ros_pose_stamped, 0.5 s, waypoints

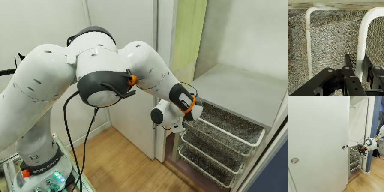R 696 -227 -84, 87 1 -50, 50 0 87, 21. Camera 29 -536 511, 58 59 -56, 70 -71 -2
pose: {position: {x: 0.6963, y: -0.2271, z: -0.0840}, orientation: {x: 0.610, y: 0.614, z: 0.355, w: 0.352}}
gripper: {position: 0.0206}

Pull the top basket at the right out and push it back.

pose: {position: {x: 0.7796, y: -0.2271, z: -0.0827}, orientation: {x: 0.615, y: 0.610, z: 0.353, w: 0.353}}
gripper: {position: 0.0001}
